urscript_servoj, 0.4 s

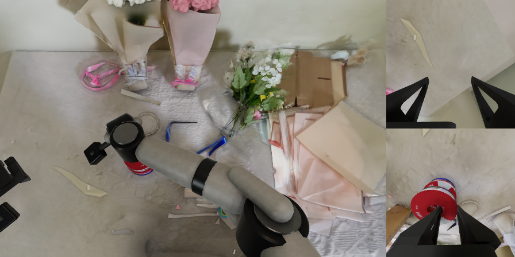R joints -56 -10 -70 -60 -25 28 -77, 473 137 82, -2 0 -100, 85 53 -2, 33. L joints -55 82 -64 -89 -31 -45 -51, 352 420 136, 0 1 -100, -67 75 1, 88. Camera 265 -4 764, 35 -4 -93, -3 -100 3
servoj([-0.9835, -0.1704, -1.2228, -1.0481, -0.4412, 0.4918, -1.3357]) # right
rq_move(162) # right
servoj([-0.9639, 1.4337, -1.1147, -1.5500, -0.5426, -0.7866, -0.8876]) # left
rq_move(5) # left

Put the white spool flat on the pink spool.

servoj([-0.9686, -0.1698, -1.2279, -1.0463, -0.4464, 0.4904, -1.3121]) # right
rq_move(209) # right
rq_move(1) # left
